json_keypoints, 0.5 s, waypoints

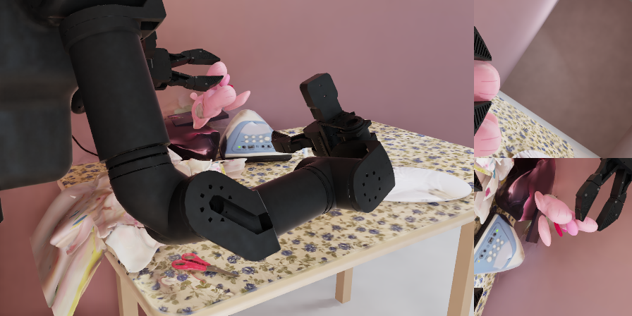R 466 -170 206, 36 92 -12, 86 -29 42, 93. L 461 75 295, 94 -32 -7, -24 -52 -82, 41. Camera -278 -807 455, 64 70 -32, 74 -68 0
{"right": {"points": [422.3, -281.2, 220.0, 417.5, -154.2, 182.3, 514.5, -186.4, 229.5]}, "left": {"points": [347.4, 113.2, 303.9, 453.4, 58.6, 270.3, 468.1, 90.6, 320.3]}}

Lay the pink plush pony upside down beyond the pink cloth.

{"right": {"points": [422.3, -281.1, 220.0, 418.0, -154.3, 182.6, 514.2, -186.3, 229.4]}, "left": {"points": [338.3, 47.9, 270.1, 453.0, 15.1, 286.6, 455.1, 33.0, 295.2]}}
